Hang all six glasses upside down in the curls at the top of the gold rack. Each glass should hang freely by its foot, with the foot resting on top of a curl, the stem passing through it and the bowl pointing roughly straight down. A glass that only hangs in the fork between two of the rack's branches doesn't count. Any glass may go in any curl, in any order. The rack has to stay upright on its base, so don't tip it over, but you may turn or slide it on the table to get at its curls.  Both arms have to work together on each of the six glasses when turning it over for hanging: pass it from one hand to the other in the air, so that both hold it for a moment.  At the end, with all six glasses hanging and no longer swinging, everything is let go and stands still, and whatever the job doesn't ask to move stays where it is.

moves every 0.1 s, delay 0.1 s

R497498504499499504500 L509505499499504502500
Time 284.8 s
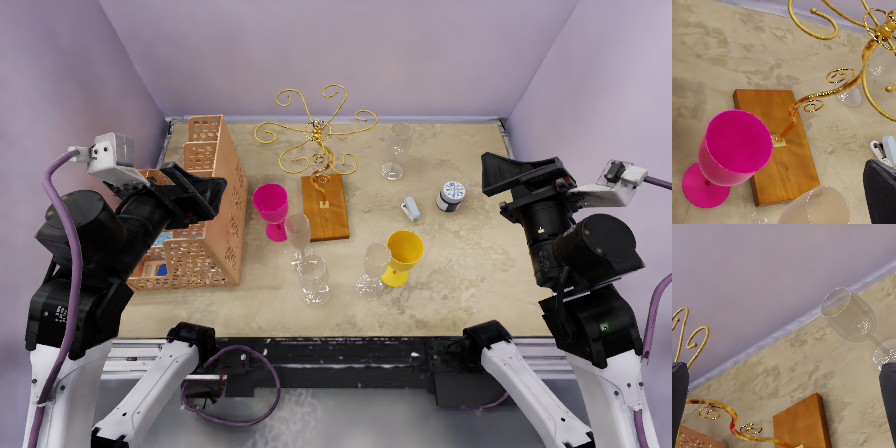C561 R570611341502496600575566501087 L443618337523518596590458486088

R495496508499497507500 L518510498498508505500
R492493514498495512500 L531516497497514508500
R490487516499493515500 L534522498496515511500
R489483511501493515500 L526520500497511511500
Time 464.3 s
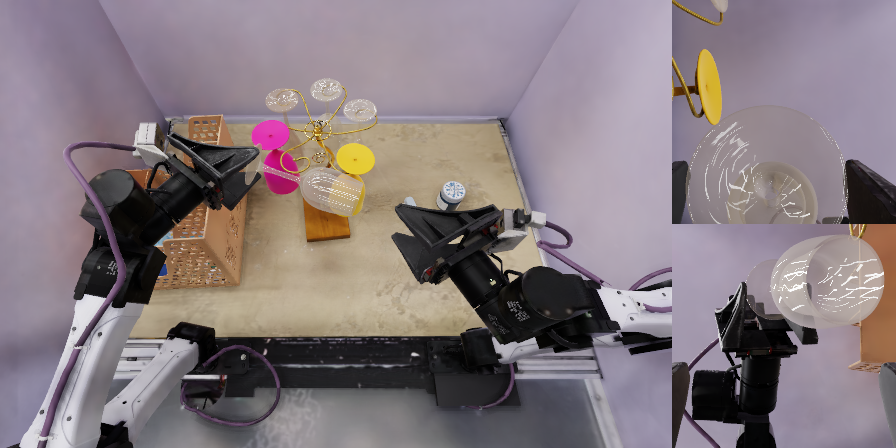C561 R526609314451500587512599507087 L468611342561500579519403485069

R506511503510498468500 L514512494512505529490
R503511502509497468500 L511513496512503529490
R502511503509497468500 L510513498512502529490
R501511503508496468500 L509513498513502529490
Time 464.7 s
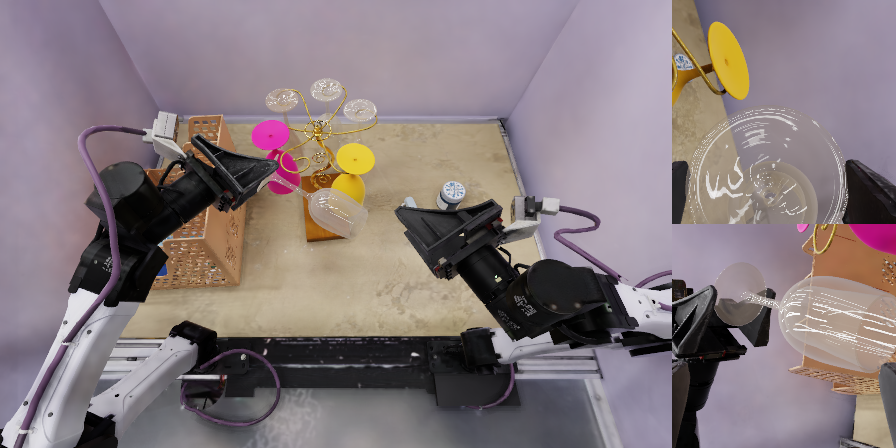C561 R528609314450504587534593515087 L474612339567505574540413471069

R502511504508496469500 L509513499513502529490
R503510504508496469500 L508512499513502529490
R503510504507495469500 L507512499514502529490
R503509504507495469500 L507511499514502529490
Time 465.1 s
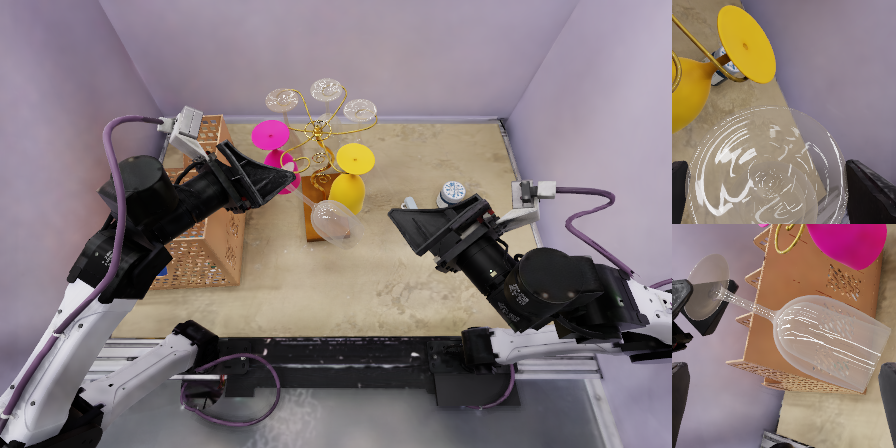C561 R528610316450510586555580522087 L479613337568512572556429459069

R503508505507495470500 L506511500514502529490
R503509505507495470500 L506511501514502530490
R503509505507494470500 L506509502514502529490
R504507505507495470500 L505510503514502530490
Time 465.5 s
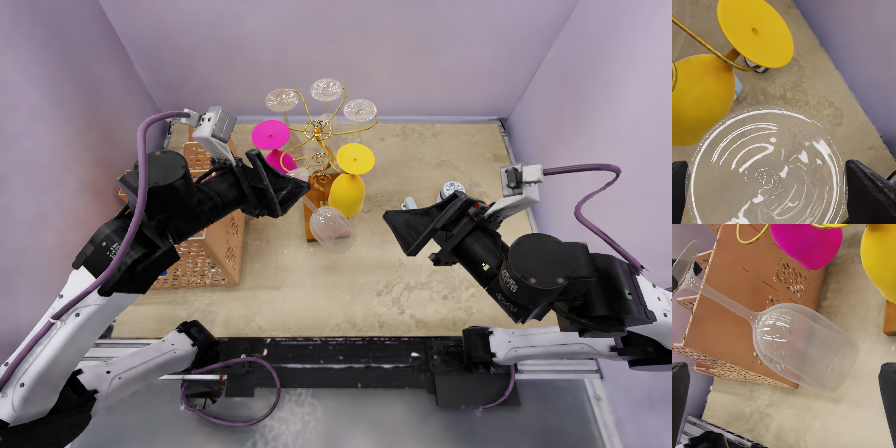C561 R528611317450517585572563529087 L484615336568520570569450448069

R505506506507495471500 L505510504514502530490
R505506506506495471500 L505508506515502530490
R506506507506495471500 L507507512514503530490
R507505507506495471500 L508507519514503530490
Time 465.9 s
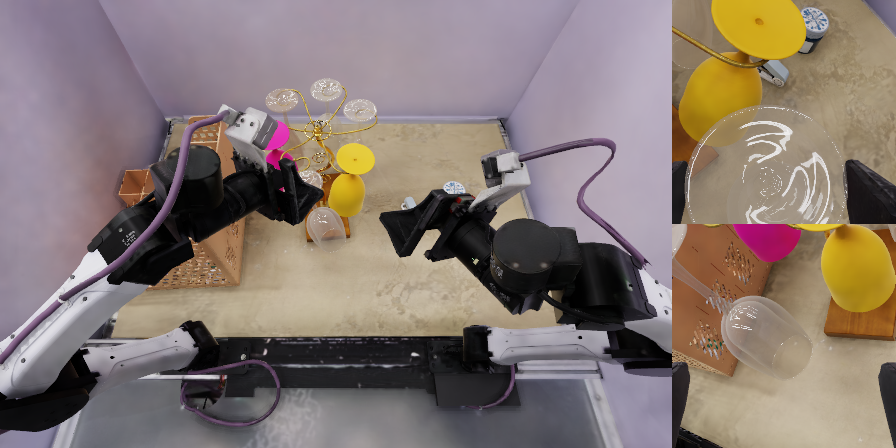C561 R528611319452523585583542536087 L489617336566528570575474439069

R506505506506495474500 L506507525510501525490
R507505506505496477500 L503506526507501519490
R507504505504497481500 L500504522504501513490
R507502504503497485500 L497500519502500509490
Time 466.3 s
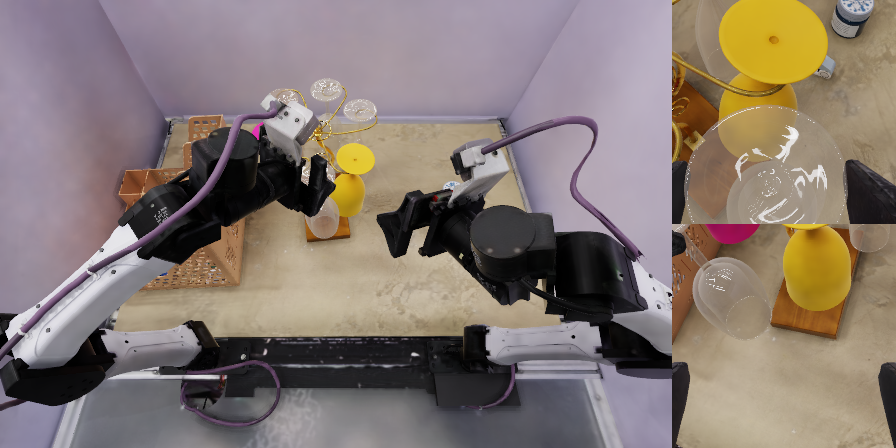C561 R528613321455530584589519541087 L494619343561535571577494436069

R507499503502498489500 L496499513502501506490
R506500502502499491500 L498499509501502506490
R504500502502499492500 L498501508500502506490
R504501502502499492500 L499500509500502506490
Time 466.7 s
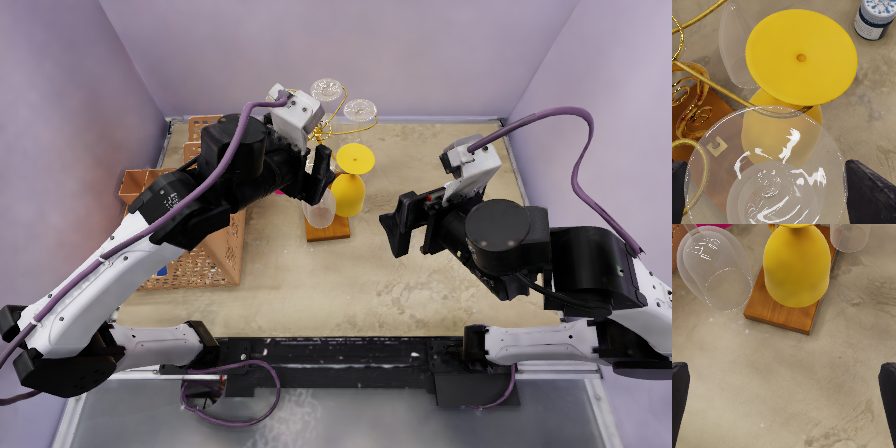C561 R528613322456532584589510544087 L493619348559536573578498438069

R504500503502500493500 L499501509499502506490
R504499503501500493500 L498503508499502506490
R504498503501500494500 L498503506499503505490
R504498502501500495500 L498503504499503505490
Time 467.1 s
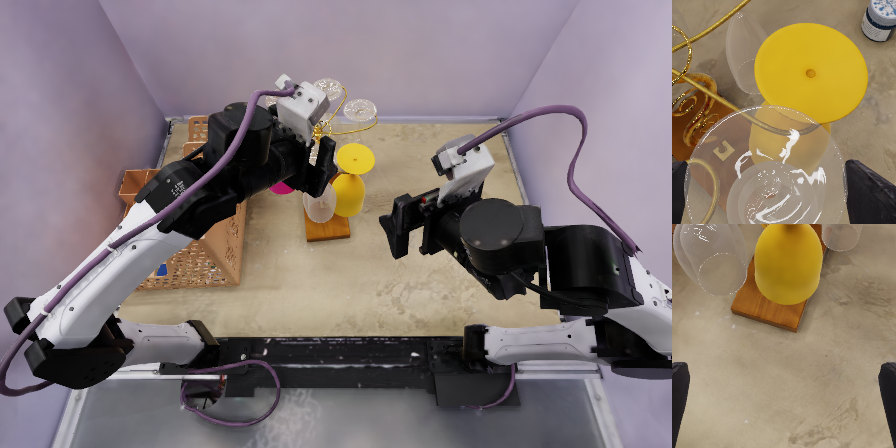C561 R528613323456534583589504545087 L494618351558537573578500438069

R504499501501500497500 L497502501499503504490
R504499501 L497501500500503504490
R504499501 L497502499500502504490
R504499501 L496502499500502504490
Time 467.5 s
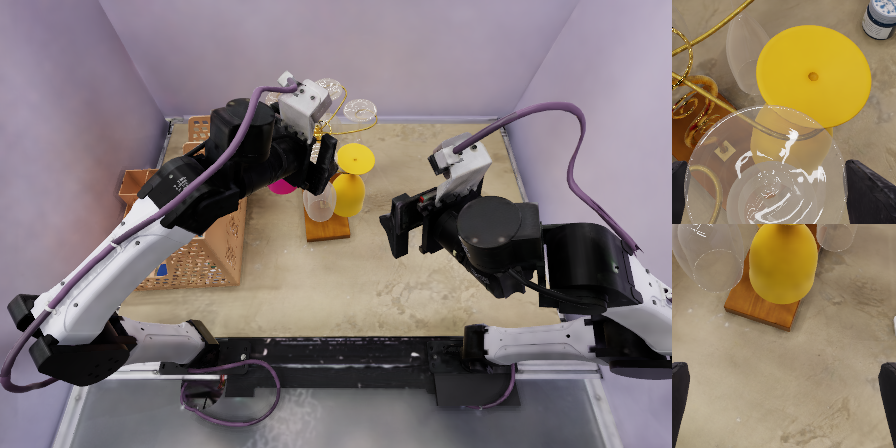C561 R528613323457534583589502545087 L495618352558538572578500437069

R504499501 L496502499500502504490
R503499501 L497502499500502503490
R503498500 L498501500
R502498500
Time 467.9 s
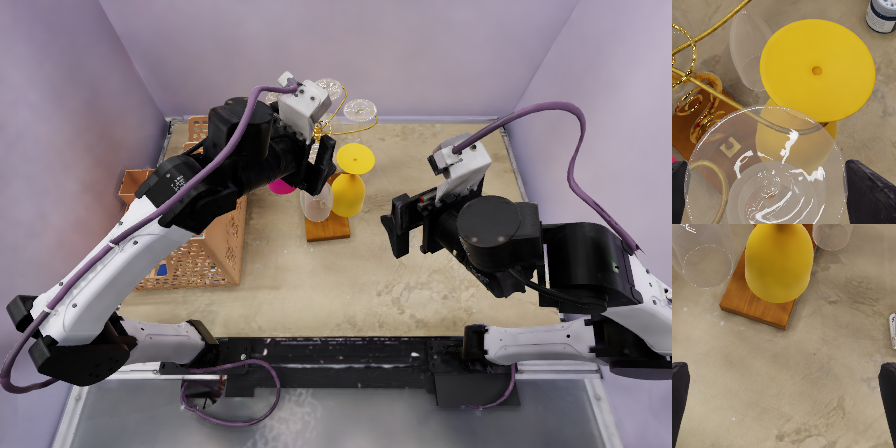C561 R529614323457535584589501545087 L494618352558539571577502436069

hold
hold
hold
hold
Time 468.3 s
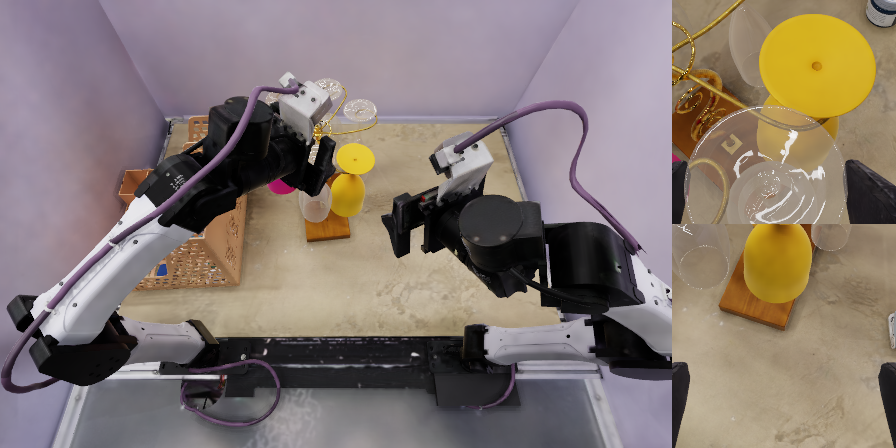C561 R529613323457534584589501545087 L494619351558540571576503435069

L501500509499499502490
L502499518497500505490
L501499527497500507490
L500503530496500509490
L495511526497501506490
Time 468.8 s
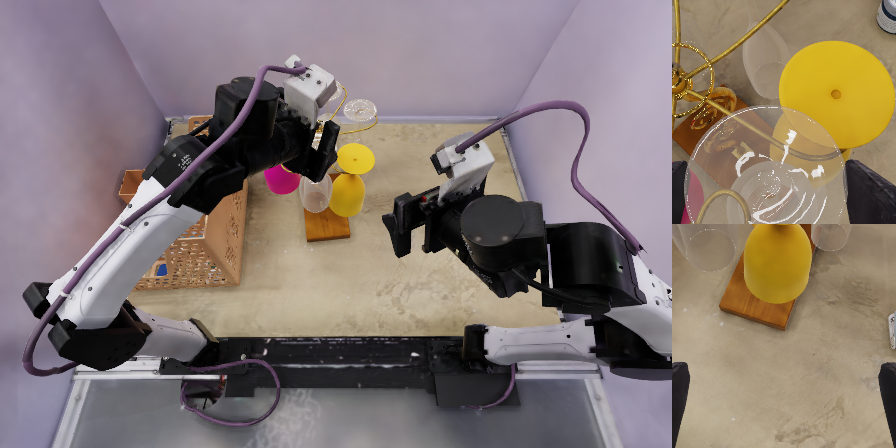C561 R529613323457534584589501545087 L494617358556543571577504437069

L491514523498502501490
L484509514498501494490
L481502509499501487490
L482496501499501484490
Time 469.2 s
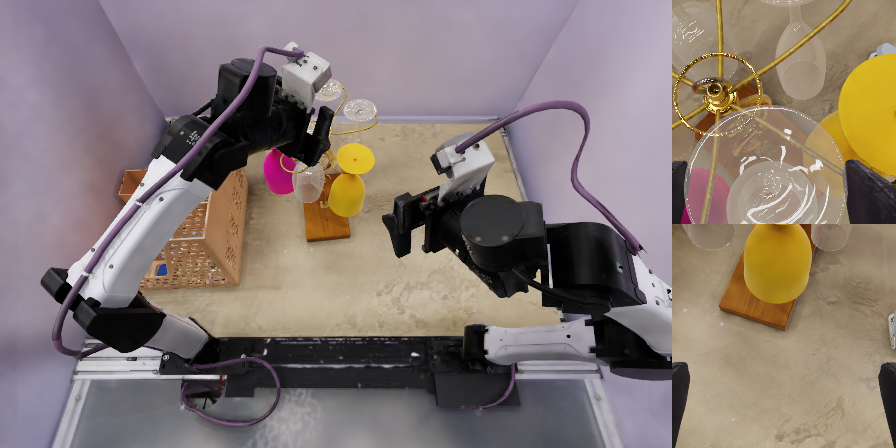C561 R529613323457534584589501545087 L490621367554547570578503438069

L483487495500502482490
L486483492500502482490
L488487491499503484490
L489496488497503488490
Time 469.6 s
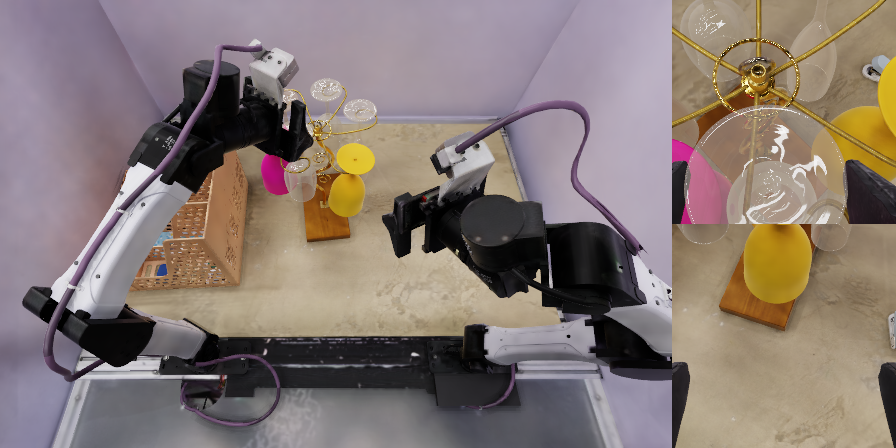C561 R529613323457534584589501545087 L482619368558541571579493439069

L490503485495503492490
L492506482496503496490
L492507480498503500490
L495509479499502502490
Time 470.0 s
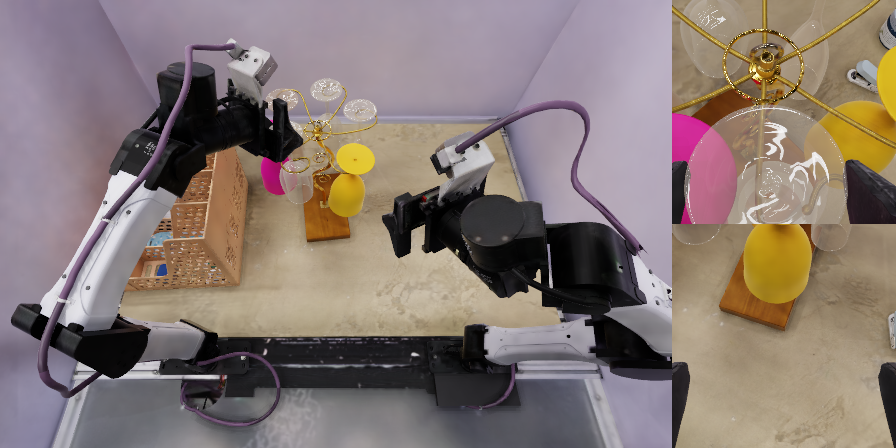C561 R529613323457534584589501545087 L478618366561538569578487438069

L497510478501501504490
L500509480502501504490
L502507482503500504490
L506505485505500503490
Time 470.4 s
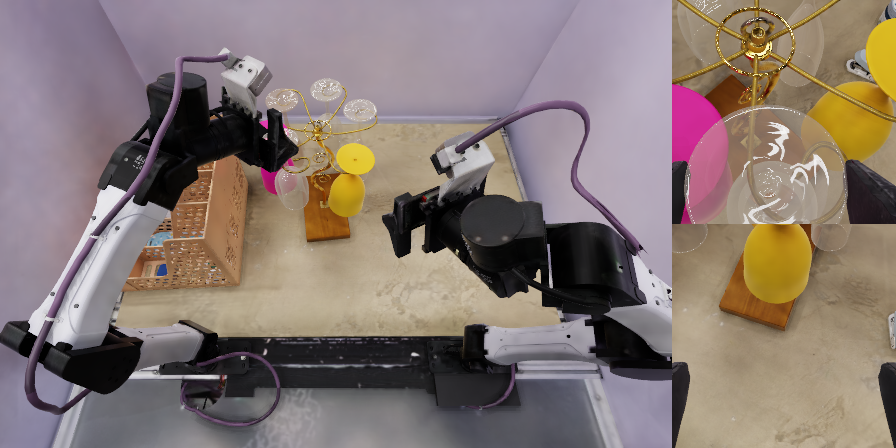C561 R529613323457534584589501545087 L477618361562537569577489437069

L506504487505499503490
L508504490505499503490
L509502492506498503490
L511504497505498503490
